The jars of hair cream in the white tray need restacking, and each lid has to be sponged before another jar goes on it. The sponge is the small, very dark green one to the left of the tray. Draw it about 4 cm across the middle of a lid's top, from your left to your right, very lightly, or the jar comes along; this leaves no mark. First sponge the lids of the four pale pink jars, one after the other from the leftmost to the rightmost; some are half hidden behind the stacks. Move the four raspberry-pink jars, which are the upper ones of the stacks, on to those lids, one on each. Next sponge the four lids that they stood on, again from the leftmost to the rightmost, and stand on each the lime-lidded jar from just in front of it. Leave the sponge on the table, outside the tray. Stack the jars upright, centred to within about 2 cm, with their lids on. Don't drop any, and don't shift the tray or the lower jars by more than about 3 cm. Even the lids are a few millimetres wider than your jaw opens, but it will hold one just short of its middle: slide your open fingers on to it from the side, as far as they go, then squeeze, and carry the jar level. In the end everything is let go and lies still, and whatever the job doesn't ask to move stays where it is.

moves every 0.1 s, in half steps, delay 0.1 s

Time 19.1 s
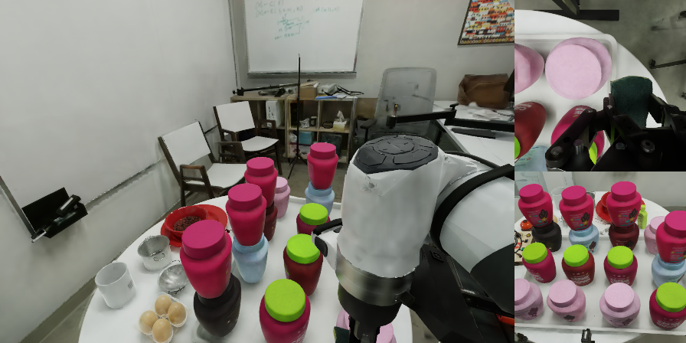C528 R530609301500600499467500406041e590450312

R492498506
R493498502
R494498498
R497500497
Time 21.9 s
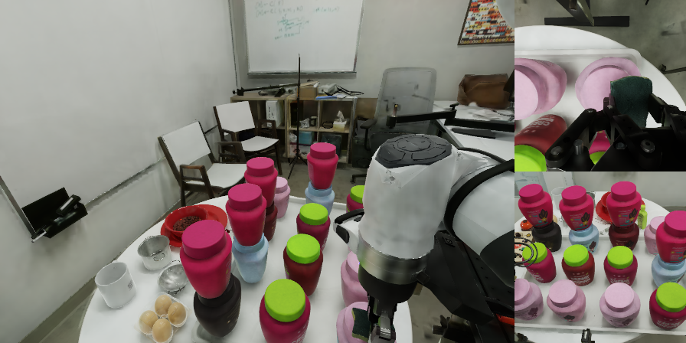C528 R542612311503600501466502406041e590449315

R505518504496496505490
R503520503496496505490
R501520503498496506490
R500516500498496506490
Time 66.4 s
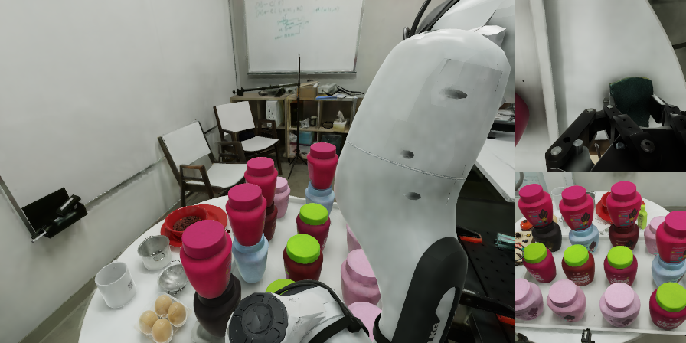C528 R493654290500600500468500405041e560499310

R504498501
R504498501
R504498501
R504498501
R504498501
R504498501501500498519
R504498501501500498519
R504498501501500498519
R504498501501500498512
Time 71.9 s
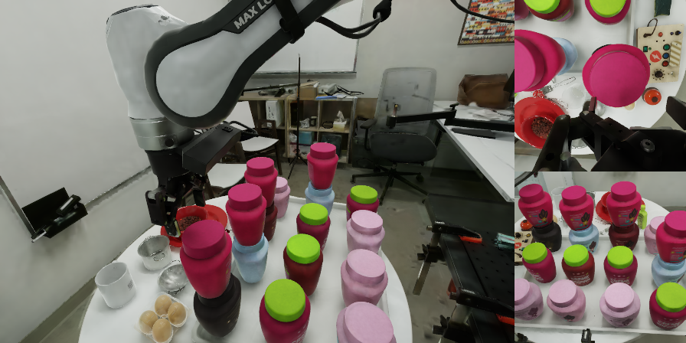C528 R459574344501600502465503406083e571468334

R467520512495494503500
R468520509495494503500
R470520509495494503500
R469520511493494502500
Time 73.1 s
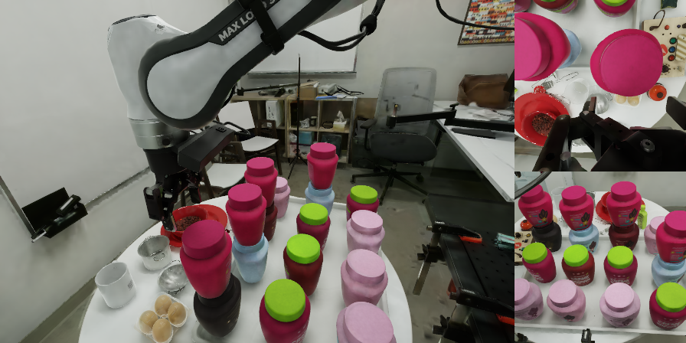C528 R456575348501600501467501406083e569473335

R486510498
R492506499
R496500501
hold
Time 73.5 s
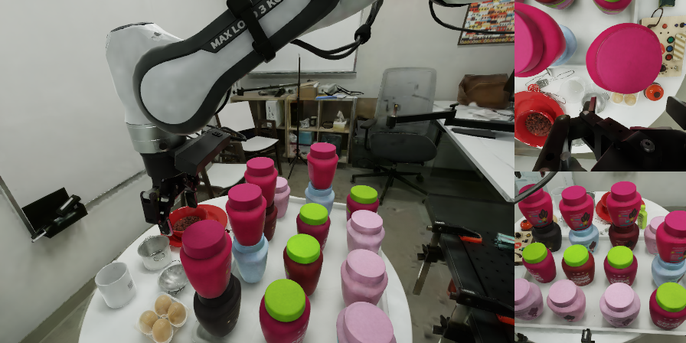C528 R454577348501600499468500405083e567476336

R503496499
R503496499
R504498499
R504498499
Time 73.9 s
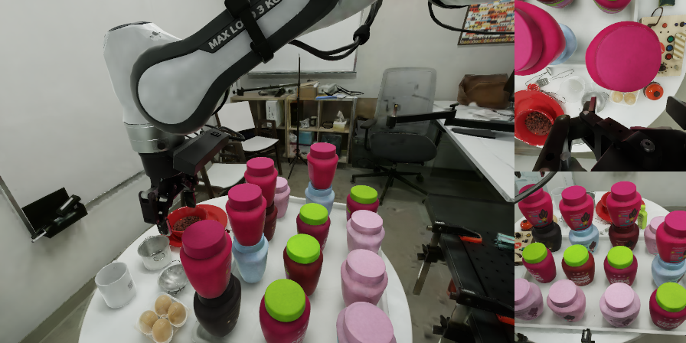C528 R454577348501600500468500405083e567476335

R504498499
R504498499
R504498499
R504498499
R503524497500494500500
R502550494500488500500
R500570494500484500500
R495578496501484503500
R488572498501486504500
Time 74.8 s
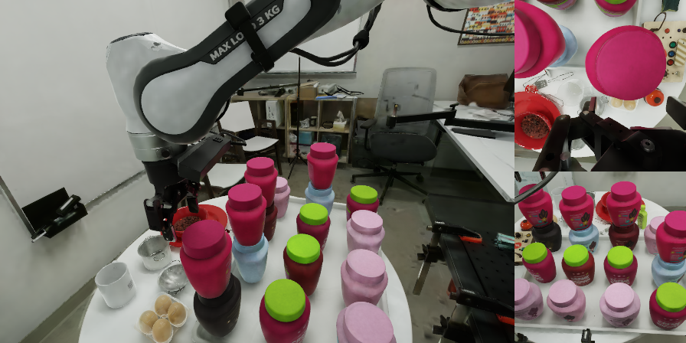C528 R455583347503600499473500404083e566478335

R490552499500490506500
R494532500502494507500
R501514498502496507500
R509504497503496505500
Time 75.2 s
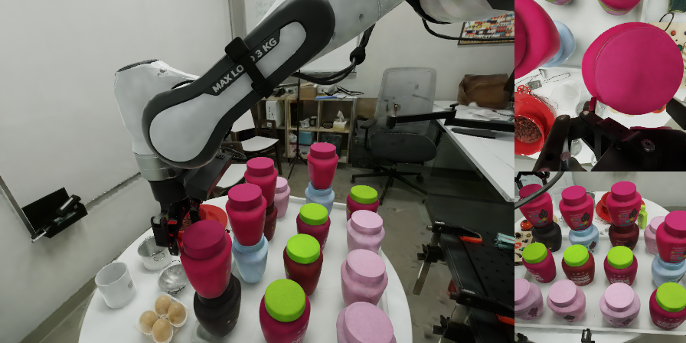C528 R455589347503600499475500403083e565480335

R514500496501496504500
R516494495501496504500
R514492496503496505500
R511492497503496505500
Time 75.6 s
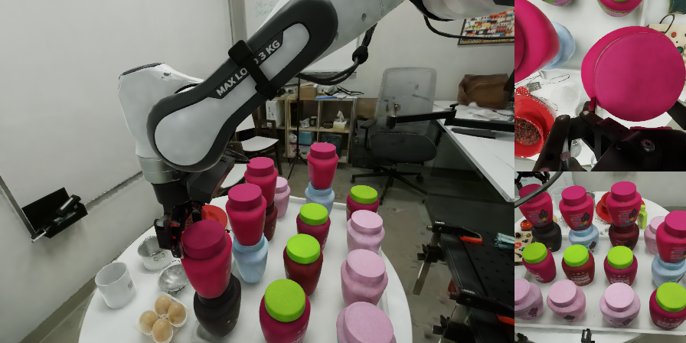C528 R457590346503600499475500403083e565479335

R509494499503496505500
R507496498503496505500
R506498500503496505500
R506498500503496505500
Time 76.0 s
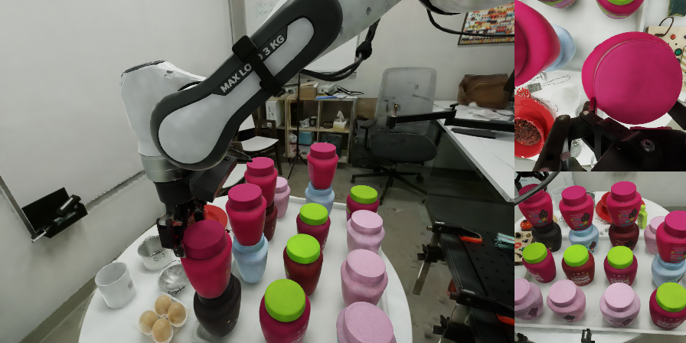C528 R458589346503600499475500403083e566478335

R504498499503496505500
R504498499503496505500
R504496499503496505500
R504496499503496505500
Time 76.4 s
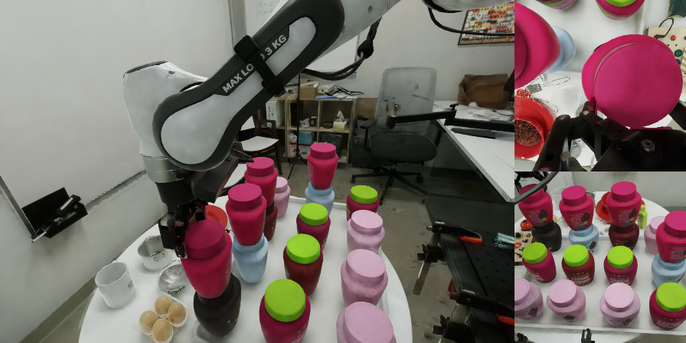C528 R459590346503600499475500403083e566477335

R504496499503496505500
R504496499503496505500
R504496499503496505500
R504498499503496505500
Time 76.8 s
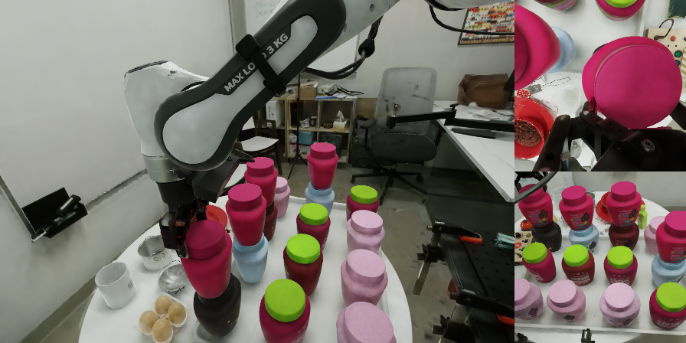C528 R459589346503600499475500403083e567477335

R504498499503496505500
R507498498503496505500
R506498500501496504500
R504498499
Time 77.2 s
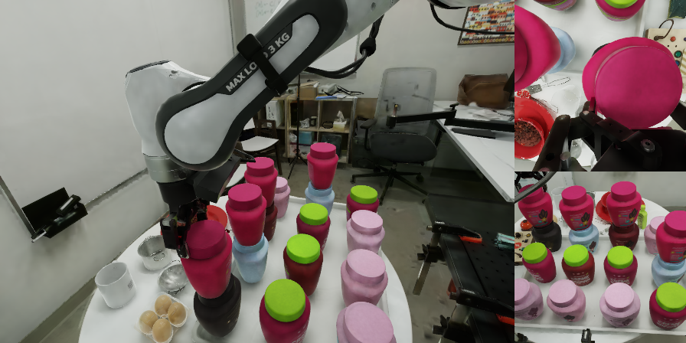C528 R460589346503600499475500403083e567476335

R503498499
R503496499503498505500
R503496499503498505500
hold
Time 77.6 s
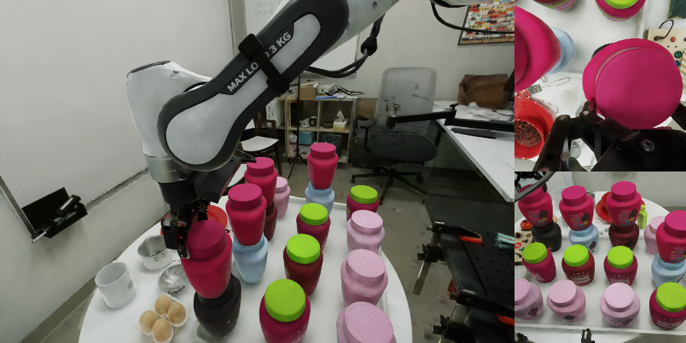C528 R460589345501600499476500403083e567475335

hold
hold
hold
hold
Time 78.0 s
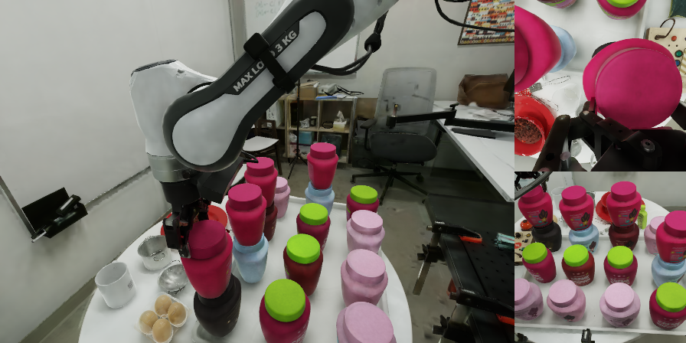C528 R460589346500600500477500403083e568474335

hold
hold
hold
hold
R498500499498500499460
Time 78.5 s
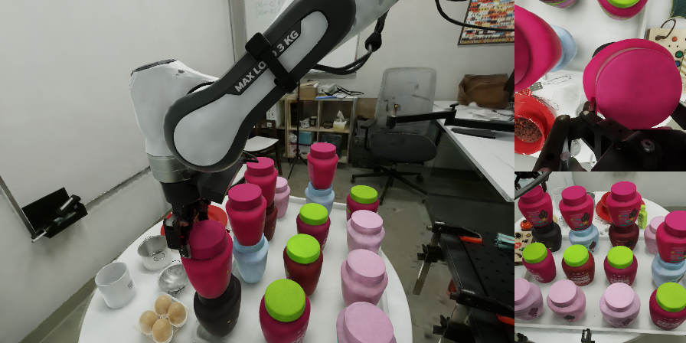C528 R460589345500600501477501403083e568474335

R497500501498500499460
R499500502498500499460
R500500500498500499460
R500500500498500499460
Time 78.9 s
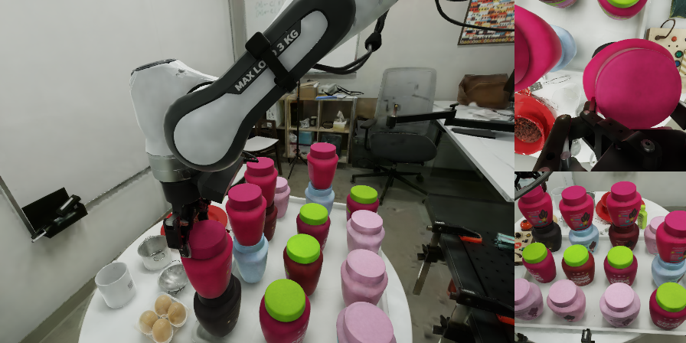C528 R460589346500600500477500403082e568474335

hold
R498488499
R498476499
R498460499
R498442499
R498444499
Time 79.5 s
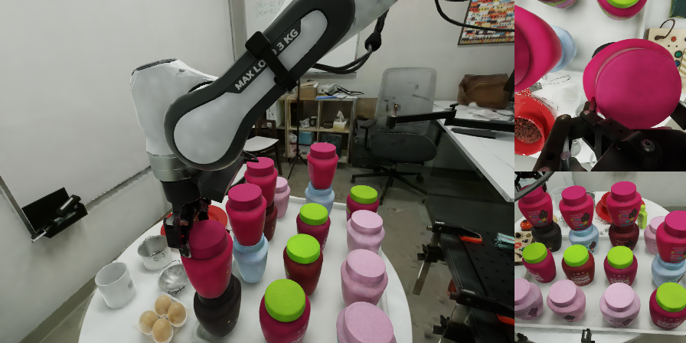C528 R461588345501600500477500403082e568473335

R496444501
R493448502
R493454502
R493456502
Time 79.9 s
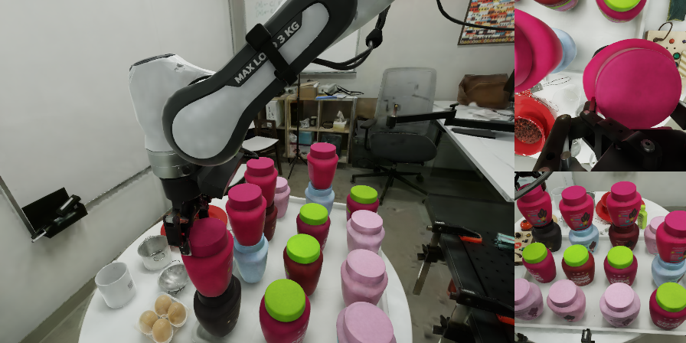C528 R461586345501600500477500403082e569472335

R493460502
R495470503
R496484501
hold
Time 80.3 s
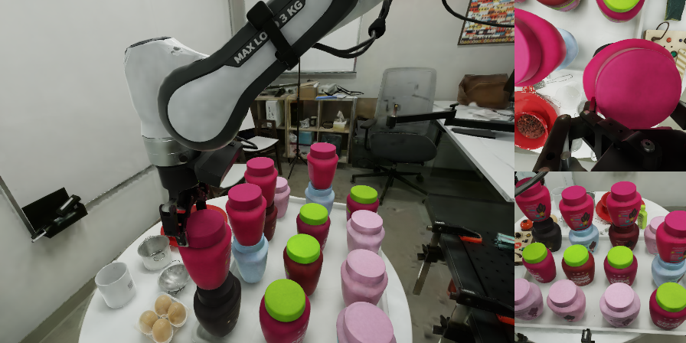C528 R460580346500600500477500403082e570470335

R498510499
R499512497
R498512499
R498512499
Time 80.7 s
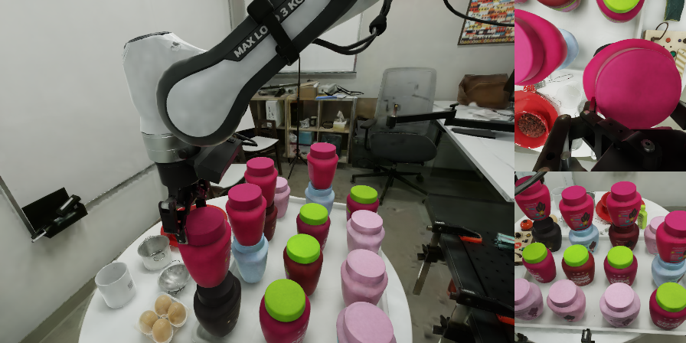C528 R460581346501600500477500403082e570470335

R496508499
R496506501
R494502500
R493498502
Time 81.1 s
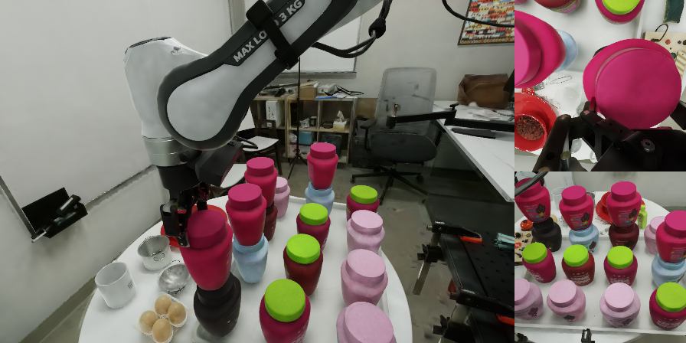C528 R461582345501600499477500403082e570471335

R493498502
R493498502
R493498502
R495500503
hold
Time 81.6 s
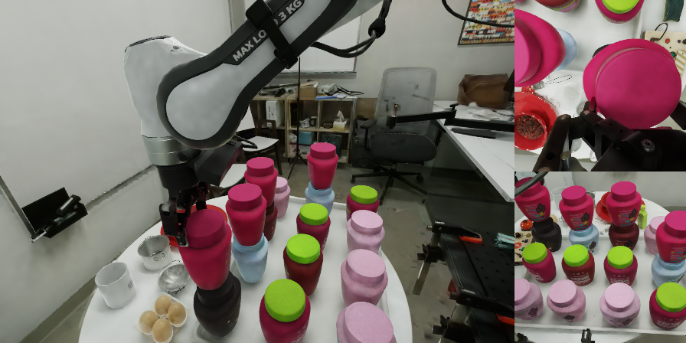C528 R460581345501600499477499403082e570471335

hold
hold
hold
hold
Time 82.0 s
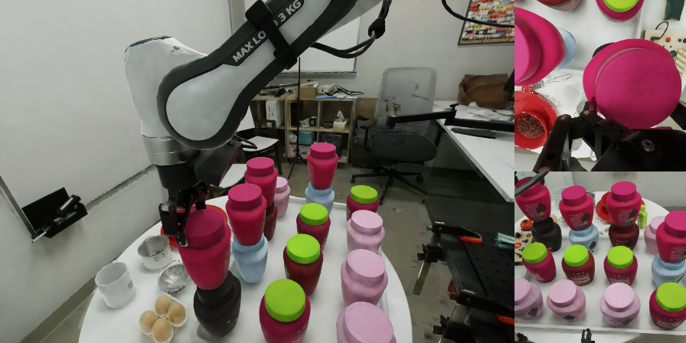C528 R460582346500600499477500403082e570471335

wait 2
R519500492
R538500485
R564500476
R592496468
R611490462
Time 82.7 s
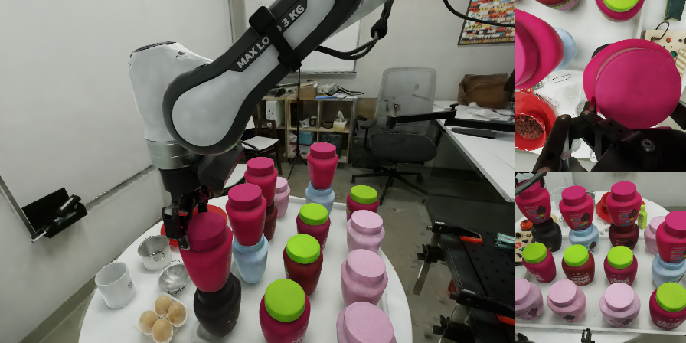C528 R463584344500600499477499403082e571468335

R622482459
R627478458
R630478460
R630480460
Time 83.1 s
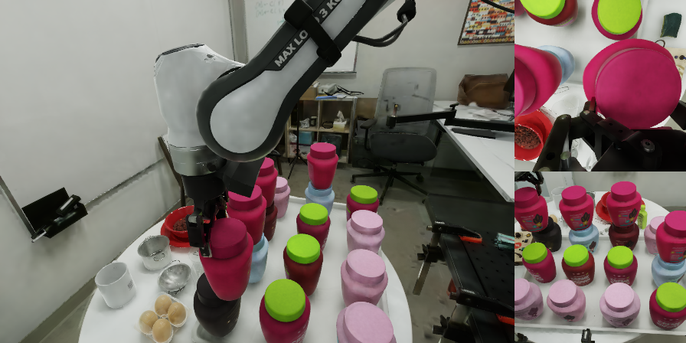C528 R476584339500600499479499402082e578460333

R630480462
R628482459503506499490
R628482459502506501490
R627480458
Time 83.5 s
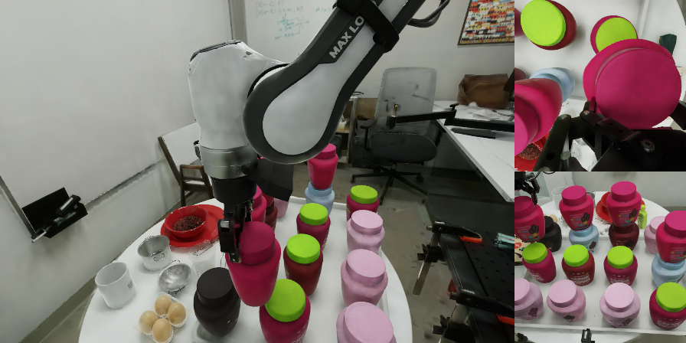C528 R490585335501600499479499402082e586452331

R627480458
R626480460
R624480460
R624480460
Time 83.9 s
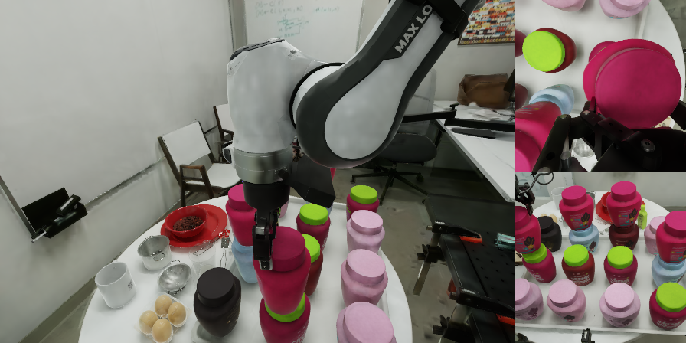C528 R501585331501600499479499402082e592447329

R623480457
R623480457
R623480457
R623480457
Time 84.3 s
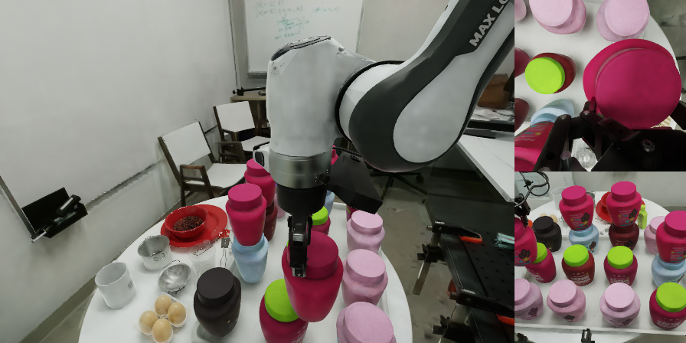C528 R516585326501600499478500402082e601441327

R620480459
R594478467
R587482471
R577486474
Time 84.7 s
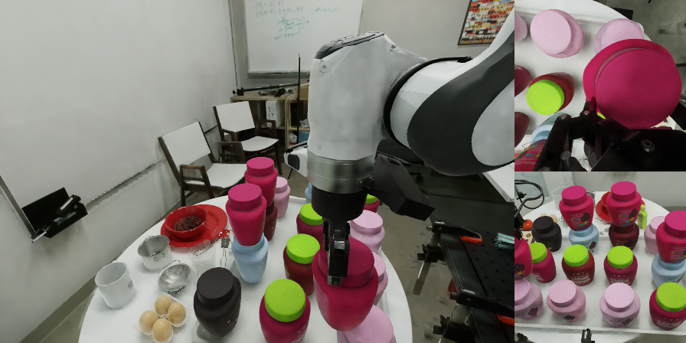C528 R527585322501600499478500402082e608438326

R573492475
R564492478
R552498481
R543502484
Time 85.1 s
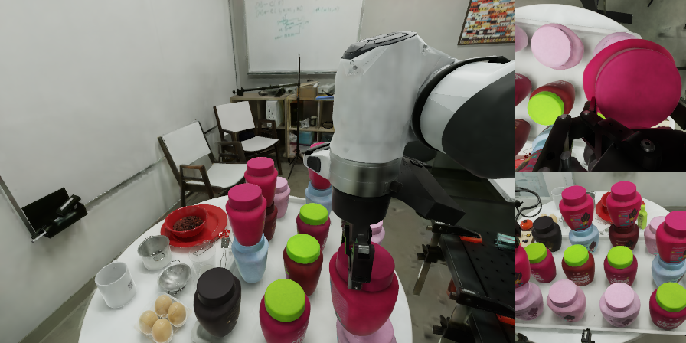C528 R533586321501600499478500402082e611437325

R536506486
R532508485
R530510484
R528508486
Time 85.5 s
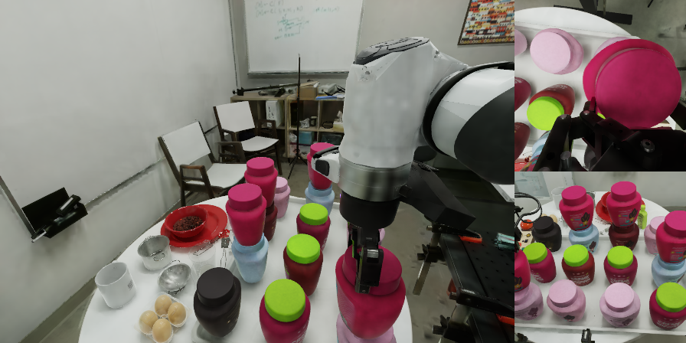C528 R535587320500600499478499402082e611437325

R525510487
R523512488
R521510488
R519506487
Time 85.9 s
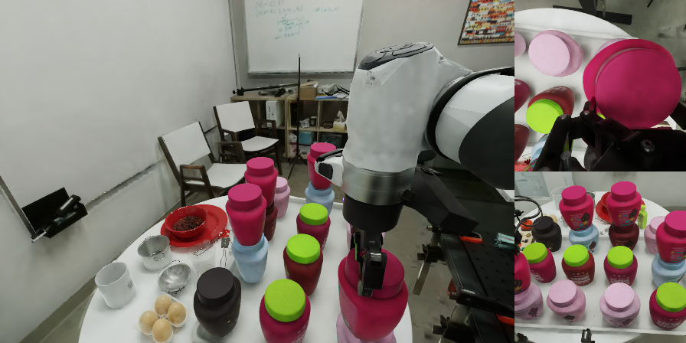C528 R535589320500600499478499403082e610437325

R518504489
R518504489
R518504489
R518504489
R518504489
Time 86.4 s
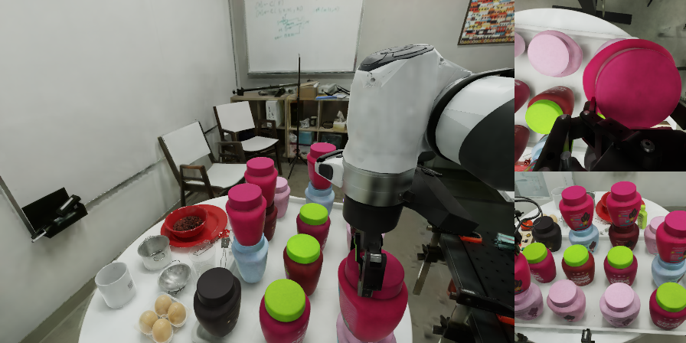C528 R535589320500600499477499403082e610437325

R519504492
R519504493
R516504497
R513506500
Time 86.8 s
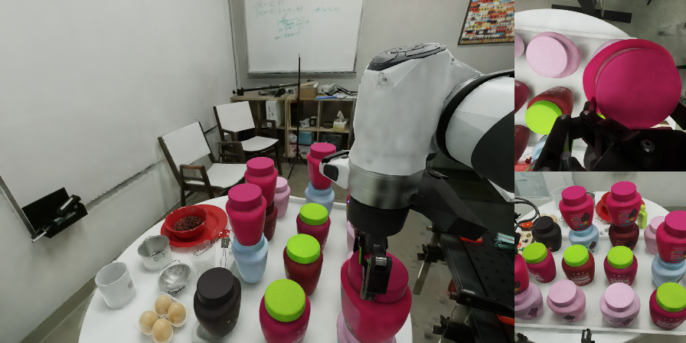C528 R537588318499600500477499403082e611437325

R510506503
R506504502
R505504504
R505504504
R505504504
R503504503
R503504503
R503504503
R503504503
R503504503
R503504503
R503504503501500498514
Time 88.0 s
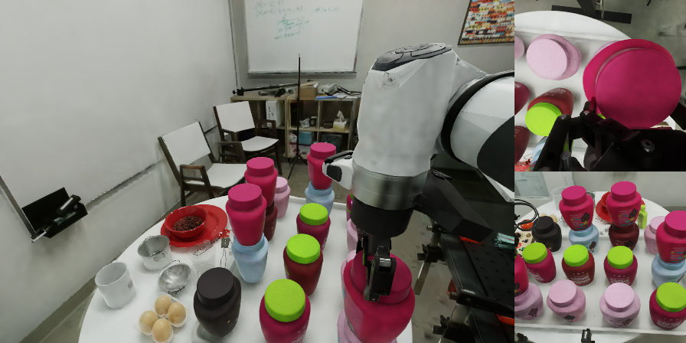C528 R537589318499600500477500403082e612436325

R503504503
R503504503
R501504503
hold
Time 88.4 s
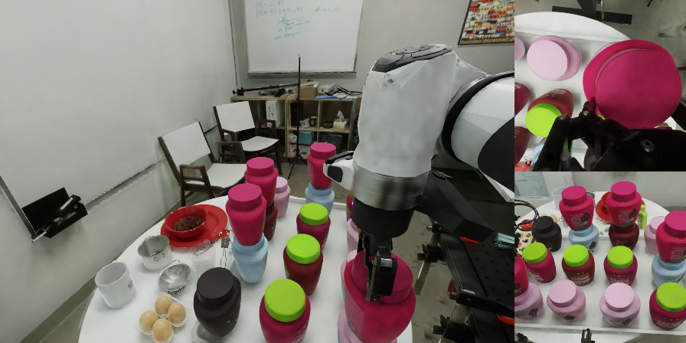C528 R538589318500600500477500403083e611437325

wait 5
R491500501
R485500501
R480498502
R474498502
R472496504
R472496504
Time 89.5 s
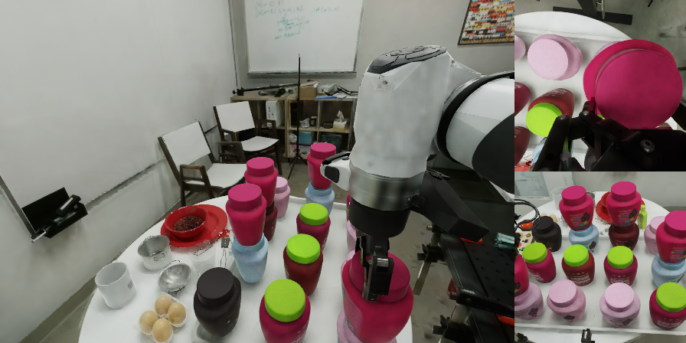C528 R536589319501600500476500403083e610437325

R474494502
R479494502
R480494502
R480494502
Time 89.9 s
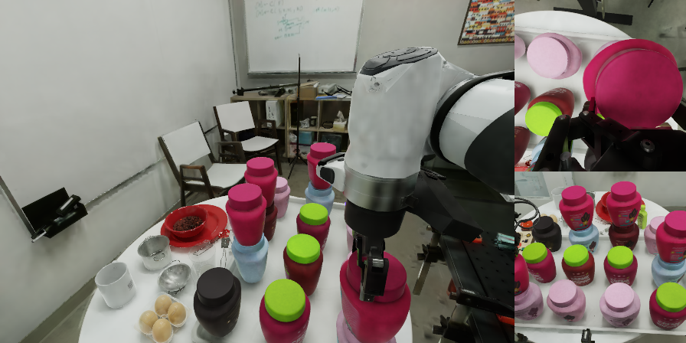C528 R536589319501600500476500403083e609437325

R480494502
R480494502
R483494501
R485494501
R487494500
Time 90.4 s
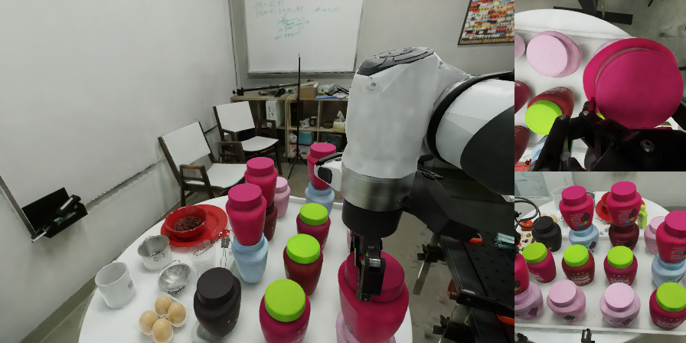C528 R534589319501600500476500403083e609437325

R492494498
R499496496
R504498495
R504498495
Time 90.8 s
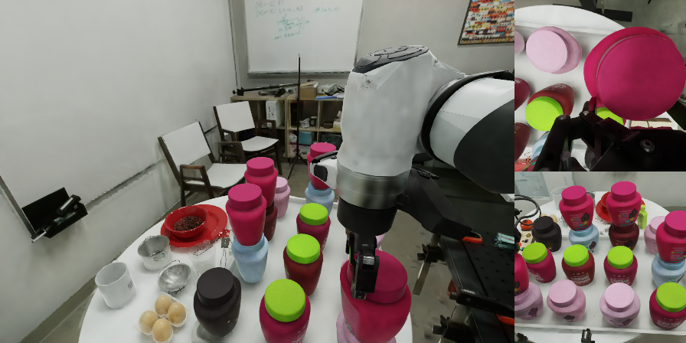C528 R533589319500600500476500403083e608438325

R504498495
R504498495
R504498495
R503498497
R505498497
R504498499
R504498501
R504498501
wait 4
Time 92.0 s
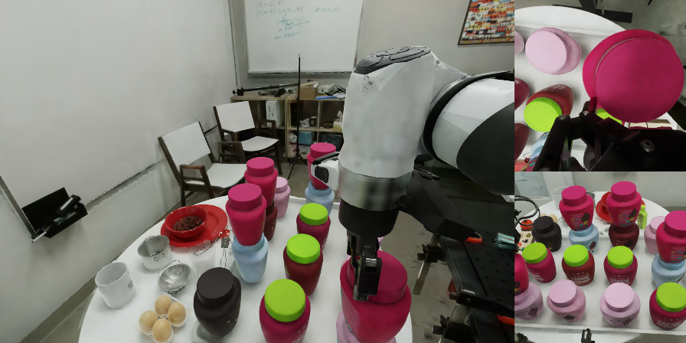C528 R533589319500600500477500403083e609438325

hold
hold
hold
hold
hold
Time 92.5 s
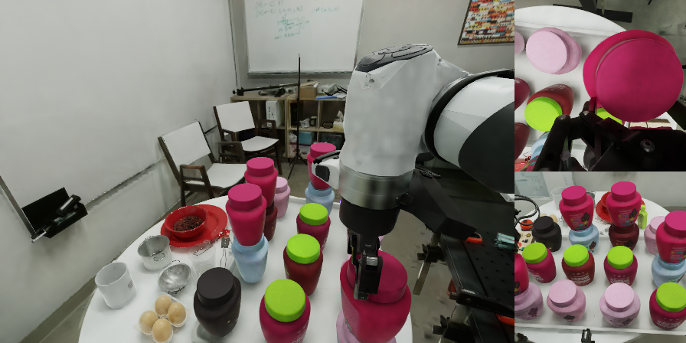C528 R534588319500600500477500403083e610437325

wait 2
R496482501
R493464502
R494436500
R494414500
R475426519
R458444539
